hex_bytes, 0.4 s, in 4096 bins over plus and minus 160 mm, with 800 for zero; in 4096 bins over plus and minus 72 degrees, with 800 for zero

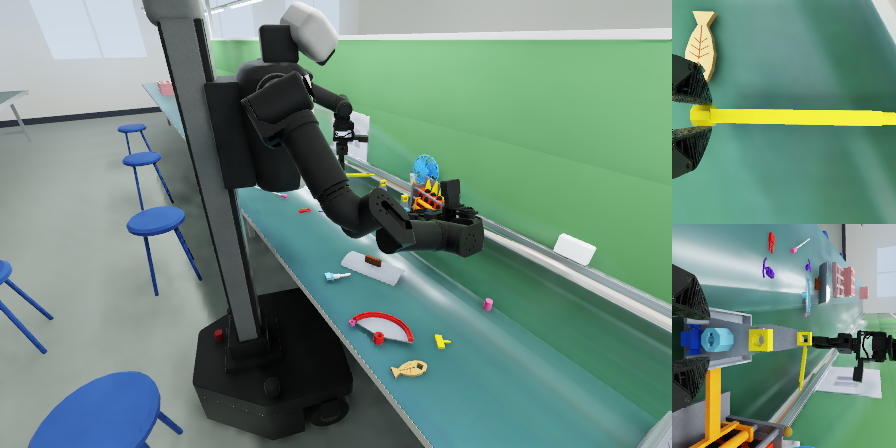R 260 515 935, -37 30 88, 92 0 39, 32. L 24 609 1529, -2 100 0, 9 0 -100, 18. Camera 647, 0 51 86, 100 0 0

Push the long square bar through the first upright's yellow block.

8067FA7F7800800800A6A7FA7FD7F9800800800ED3
